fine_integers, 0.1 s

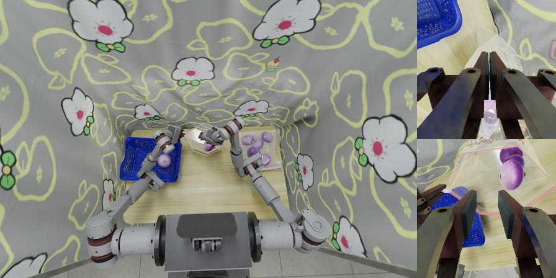R 437 -3 335, 28 22 -93, -40 -86 -33, 26. L 500 121 261, 36 -20 -91, 83 -37 41, 2. Camera 63 -7 1347, 35 -1 -94, -3 -100 0
43746,-272,33527,-27608,6452,-3271,2558,50019,12094,26082,23166,14919,2744,152

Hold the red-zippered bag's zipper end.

43683,398,33443,-26410,8896,-2695,2696,48738,11574,25624,21645,17012,2511,0
